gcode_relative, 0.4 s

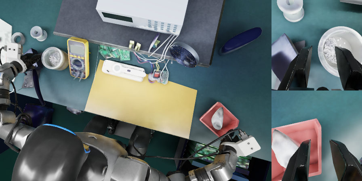R 154 -479 99, 57 -36 -74, -67 -73 -16, 27. L 278 396 113, 66 -5 -75, 5 -99 11, 32. Camera 183 -153 876, 6 11 -99, 24 -97 -9

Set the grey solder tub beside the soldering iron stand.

M2
